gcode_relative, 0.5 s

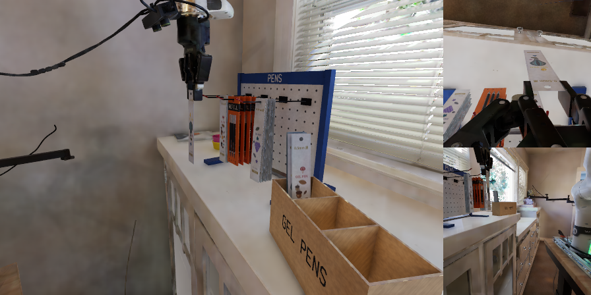R 522 18 236, -2 0 -100, 23 97 0, 33. Camera 163 -463 272, 66 70 -27, 73 -68 0

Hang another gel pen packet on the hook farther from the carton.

G91 G1 X10.2 Y-1.8 Z0.0 A-0.2 B-0.1 C0.6 S18.6
